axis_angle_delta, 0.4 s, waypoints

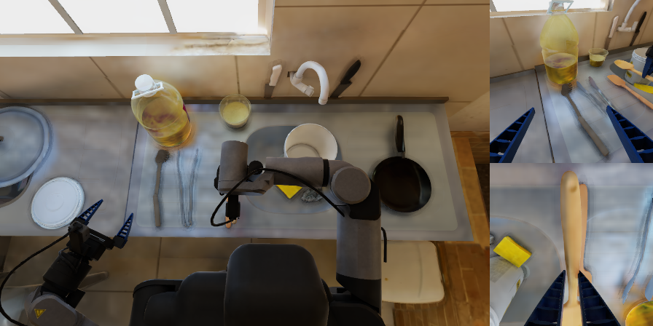R 342 65 90, 6 4 -100, -1 100 4, 17. L 245 412 182, 89 -36 -27, -38 -93 -1, 101. Camera 137 2 999, 30 3 -95, 1 -100 -3

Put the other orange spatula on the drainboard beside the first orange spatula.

right position: -0.9 10.2 -4.7; rotation: 0.71 -0.57 -0.41 3.9; gripper: 0.0
